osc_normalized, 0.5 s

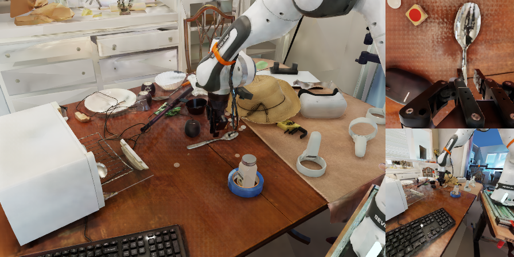R 606 -116 42, 3 7 -100, -91 43 0, 23. Camera 4 642 694, 57 -61 -55, -73 -68 0

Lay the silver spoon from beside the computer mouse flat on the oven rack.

[-0.005, 0.008, -0.120, -0.006, 0.001, 0.094, 0.50]
